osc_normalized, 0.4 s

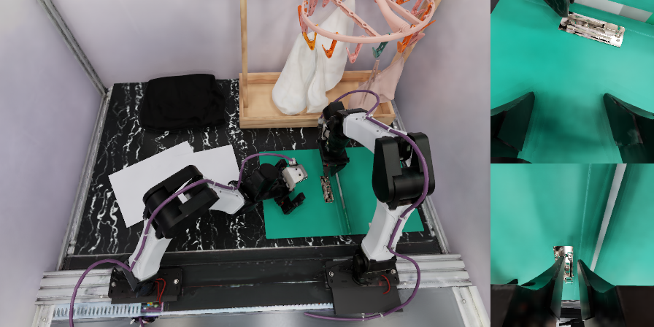R 322 -267 33, 3 0 -100, 3 -100 0, 18. L 268 -147 20, 30 -85 -44, -94 -34 0, 91. Camera -104 20 899, 48 -1 -88, -4 -100 -1

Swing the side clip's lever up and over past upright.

[-0.004, -0.002, -0.024, 0.000, 0.000, 0.000, 0.60, 0.000, 0.000, 0.000, 0.000, 0.000, 0.000, -1.00]
